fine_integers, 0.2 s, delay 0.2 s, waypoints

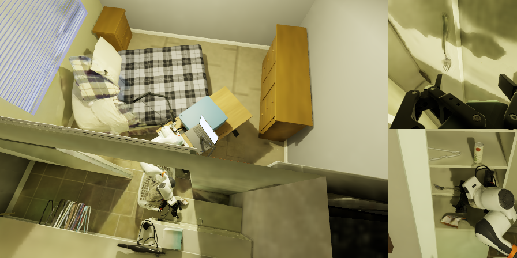R 733 -350 876, 82 -5 -57, -43 61 -67, 87. Camera 726 -186 2770, -29 21 -93, 58 81 0
73306,-34999,87567,-9645,20245,-5699,8700

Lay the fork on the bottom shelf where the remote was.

73455,-34904,87388,-9670,20198,-5663,8700
